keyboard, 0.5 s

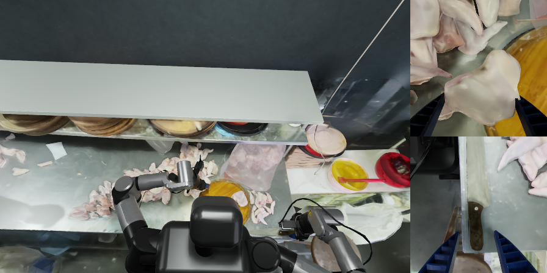R 460 1204 224, -18 98 1, 1 -1 100, 45. L -6 1211 457, 23 95 20, 94 -17 -30, 86. Camera 1280, 2 84 55, 100 -2 0

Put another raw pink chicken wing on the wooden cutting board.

L> d2 r2 s1 x41
